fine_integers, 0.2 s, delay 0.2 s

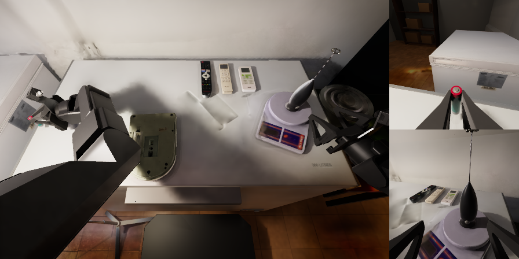R 482 -330 155, 94 33 -9, 32 -95 -4, 83. L 533 531 66, -17 97 -15, 98 18 2, 13. Base. Camera 219 22 530, 51 -1 -86, -1 -100 0
48185,-32952,15500,-21282,-3130,-19299,8291,53347,53091,6605,-11626,-14192,-10311,1303,0,0,0

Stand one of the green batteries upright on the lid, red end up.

48175,-32934,15479,-21264,-3117,-19310,8358,53099,52513,4482,-11815,-14138,-10162,59,-1,0,-1
